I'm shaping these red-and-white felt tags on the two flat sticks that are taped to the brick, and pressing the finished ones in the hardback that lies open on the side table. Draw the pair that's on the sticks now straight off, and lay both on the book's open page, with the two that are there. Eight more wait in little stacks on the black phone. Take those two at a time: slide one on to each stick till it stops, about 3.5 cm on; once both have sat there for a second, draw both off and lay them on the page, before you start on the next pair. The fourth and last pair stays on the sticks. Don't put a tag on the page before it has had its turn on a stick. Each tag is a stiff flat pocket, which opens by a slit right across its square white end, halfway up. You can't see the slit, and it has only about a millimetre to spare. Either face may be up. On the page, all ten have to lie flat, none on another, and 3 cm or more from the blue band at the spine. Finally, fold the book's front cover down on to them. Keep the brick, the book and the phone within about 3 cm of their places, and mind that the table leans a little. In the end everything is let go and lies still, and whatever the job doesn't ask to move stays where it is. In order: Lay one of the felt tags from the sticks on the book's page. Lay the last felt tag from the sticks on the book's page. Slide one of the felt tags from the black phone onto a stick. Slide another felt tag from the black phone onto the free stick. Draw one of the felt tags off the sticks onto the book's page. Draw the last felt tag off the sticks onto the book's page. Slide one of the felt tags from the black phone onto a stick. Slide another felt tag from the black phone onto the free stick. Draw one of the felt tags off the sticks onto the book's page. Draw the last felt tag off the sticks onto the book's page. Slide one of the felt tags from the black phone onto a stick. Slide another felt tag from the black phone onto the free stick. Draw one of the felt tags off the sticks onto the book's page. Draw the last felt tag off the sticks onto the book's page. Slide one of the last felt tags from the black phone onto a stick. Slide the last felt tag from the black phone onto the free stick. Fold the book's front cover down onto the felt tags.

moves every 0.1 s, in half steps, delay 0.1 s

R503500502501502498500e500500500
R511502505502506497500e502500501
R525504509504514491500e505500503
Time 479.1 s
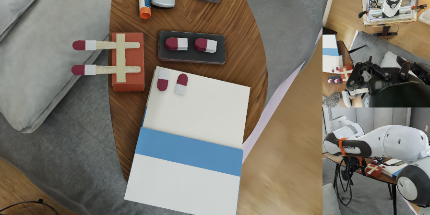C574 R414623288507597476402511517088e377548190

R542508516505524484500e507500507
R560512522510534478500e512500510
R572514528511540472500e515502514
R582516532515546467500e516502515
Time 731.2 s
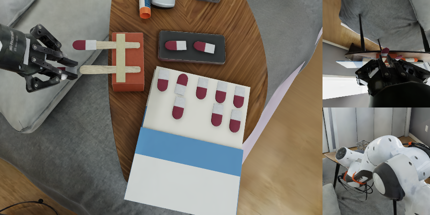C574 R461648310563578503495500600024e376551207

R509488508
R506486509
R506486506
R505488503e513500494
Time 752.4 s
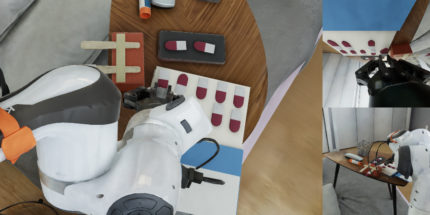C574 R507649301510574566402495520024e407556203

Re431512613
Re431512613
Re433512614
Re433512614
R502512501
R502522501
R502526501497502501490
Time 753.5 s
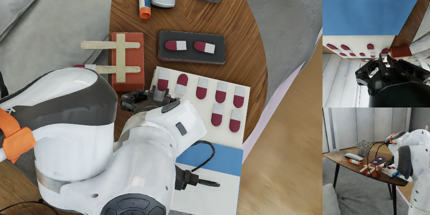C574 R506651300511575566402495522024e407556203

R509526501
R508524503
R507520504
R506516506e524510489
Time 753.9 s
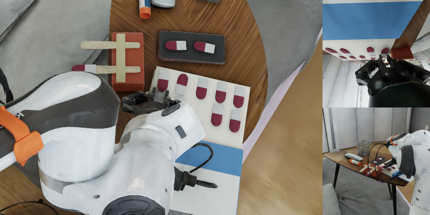C574 R506654300511574566403494523024e409557202

R506512506e522508488
R507510504
R508508503
R507508504
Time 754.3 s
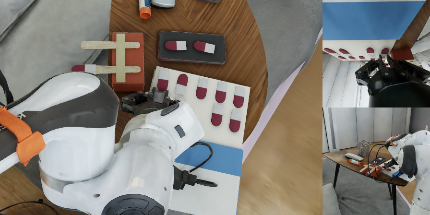C574 R506655300511575566403495522024e410557201

R506506506
R506502506
R506498506
R506498506
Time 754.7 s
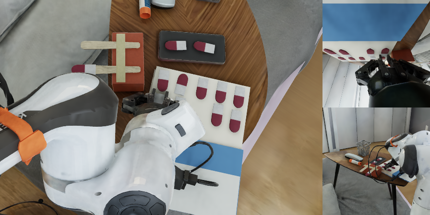C574 R506656300510575565402495521024e411558201

R504498505
R505498503
hold
hold
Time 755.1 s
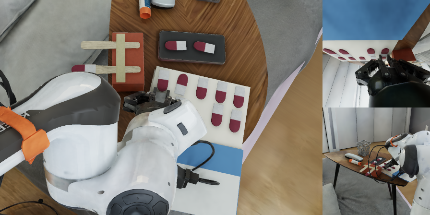C574 R507656301510575565402495521025e412558201

hold
hold
hold
R497500498500500500514
R497500498500500500507
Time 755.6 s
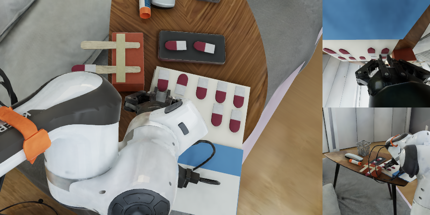C574 R507656301510575565402495521025e412558201

R497500498500500500507
hold
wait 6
R498486499500514500500
R499472497498528499500
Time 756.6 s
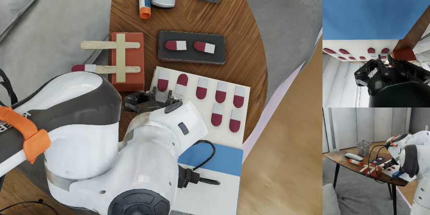C574 R507656301510575565403494522031e412558201

R499456497498544499500
R494446498496552499500
R486442496496556499500
R484444492494556498500e435474498
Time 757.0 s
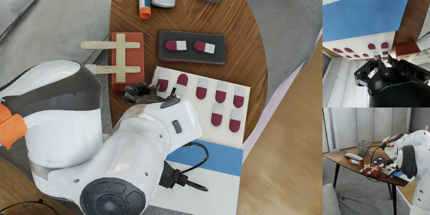C574 R509650302522575562409494541031e408556202

R478452490494558498500e439478494
R473460490496558499500
R462472492497558501511
R453478495498560499511
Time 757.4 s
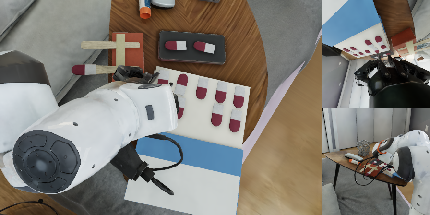C574 R506643303539577550425496566034e400553202

R438484503498562499508
R426488507499566497500
R413490512499572497500e448486492
R400494514499576497500e444486494
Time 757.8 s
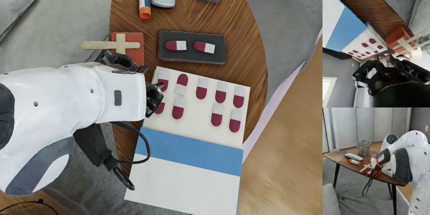C574 R501641304547578541438497578042e396552202

R390494511497582498500e441488499
R389490513498584496500e443490503
R411484509498572492500e452492504
R426476511499562490500e462494506
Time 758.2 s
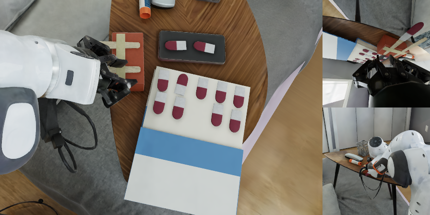C574 R488644307554580526461497592042e391551202

R442476512501548491500
R460482510499536494500
R474488507498528496500
R481494507498522496500
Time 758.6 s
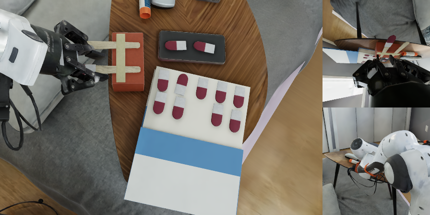C574 R476641309561578511485498599042e386550203

R490496508499514497500
R492498509499512497500
R492498509498510499500
R491498511497510498500
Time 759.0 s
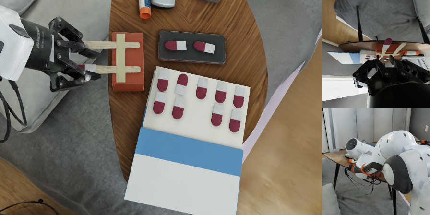C574 R474641309562578508491498600042e385550203

R487498513497510498500
R486500515497510498500
R491502513498508499500
R497502512
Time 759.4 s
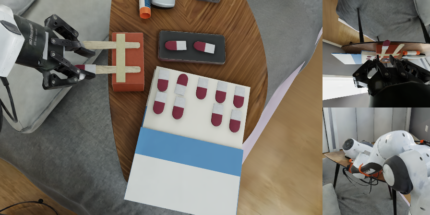C574 R471640309563578505495498600042e384550203

R502502511
R506502509
R506502509
R505504510
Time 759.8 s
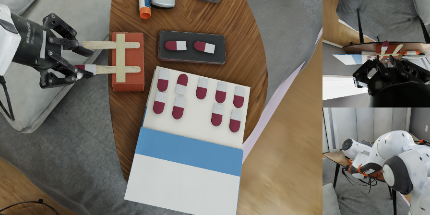C574 R471640309563578504496498600042e385550204

R505504510
R502504508
R501502506
hold
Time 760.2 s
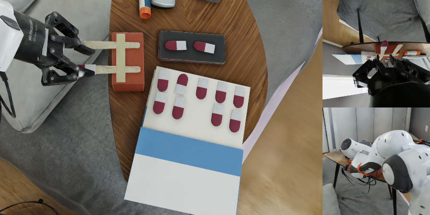C574 R471641311563578503497499600042e386551205

hold
R499496497
R499498497
R498498496
R498498496
R498498496
R498498496
R498498496
R498510496
R498520496
R498528496
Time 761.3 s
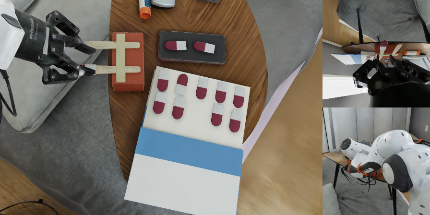C574 R471641311563578503497499600042e386551205

R497534498
R496536499
R496534502
R496532502
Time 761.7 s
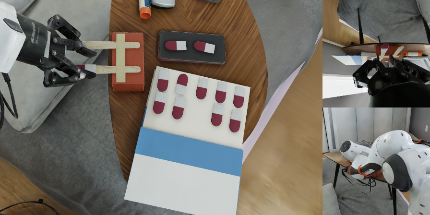C574 R471643310564577502497500600042e387551206

R495530504
R495528504
R495524504
R497520505
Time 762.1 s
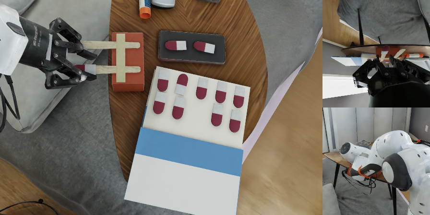C574 R471646310564577501498500600042e388552207

R497516505
R497514505
R497514505
R497514505
R497512505
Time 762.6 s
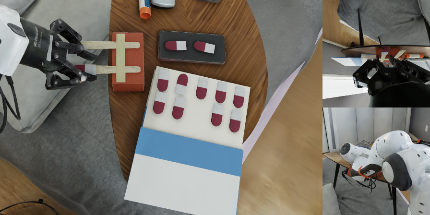C574 R471647311564577502497500600042e388552207

R499510502
R502504501
hold
R504498498
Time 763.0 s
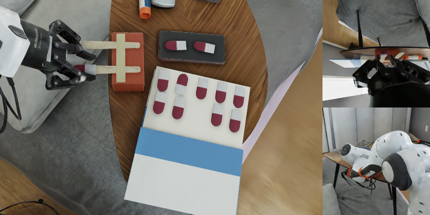C574 R470648311563578503497499600042e389552207

R504498498
hold
hold
hold
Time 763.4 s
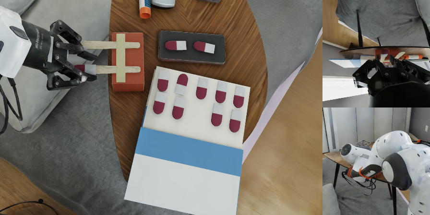C574 R471648311563578503497499600042e389552207

hold
R500498500498498499460
R500498500498498499460
R500498500500498500461
R498500499500498500472
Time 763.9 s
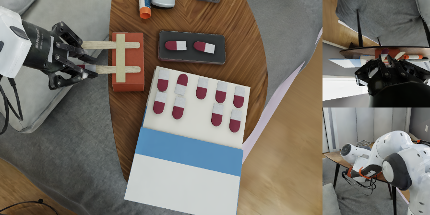C574 R471648311563578503496499600026e389552207

R498500499500498500476
R499500497497500501476
R499500497497500501476
hold
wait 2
